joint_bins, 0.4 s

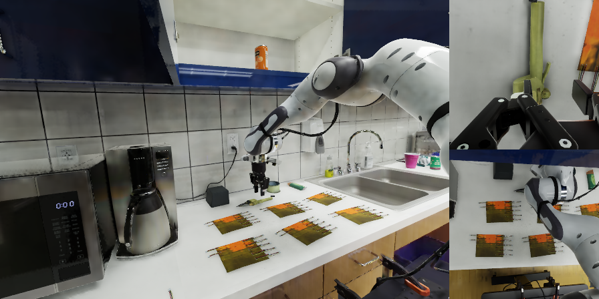R joints -12 48 12 -83 -12 130 -90, 720 -29 67, 0 0 -100, -100 -4 0, 49. Camera -46 487 424, 91 -39 -13, -40 -91 -5

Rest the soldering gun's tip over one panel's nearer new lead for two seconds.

127 133 128 136 128 124 125 140
